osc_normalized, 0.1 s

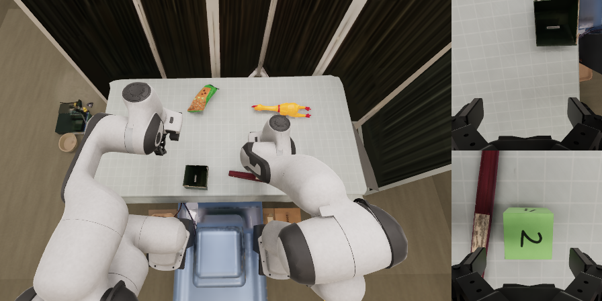R 370 -158 131, 0 0 -100, 100 8 0, 85. L 335 246 320, 0 2 -100, -100 3 0, 85. Camera 27 1 1123, 33 2 -94, 7 -100 1

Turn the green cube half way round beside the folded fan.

done
